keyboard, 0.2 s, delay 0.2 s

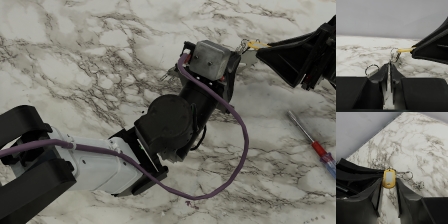R 162 600 355, -76 10 64, 60 49 63, 20. L 107 633 358, 52 -8 85, 83 -18 -53, 2. Camera 755, 0 92 38, 100 0 0

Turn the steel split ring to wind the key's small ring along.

R> a2 r3 w3 k2 l2 x20 L> a1 k3 l3 x2
